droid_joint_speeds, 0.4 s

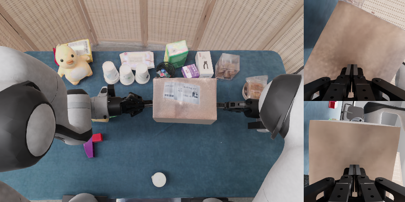R joints 2 38 -38 -127 70 63 45, 407 -257 165, 6 100 -1, -19 3 98, 1. L joints -5 22 6 -146 -98 93 14, 409 15 148, 15 -99 -7, 35 -1 94, 1. Camera 150 0 848, 36 0 -93, 4 -100 1

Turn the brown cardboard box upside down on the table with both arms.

[0.54, -0.97, -0.28, -0.90, 0.48, 1.17, 1.15, 1.00, -0.09, -0.74, -0.06, -0.29, -0.05, 0.98, -1.41, 1.00]
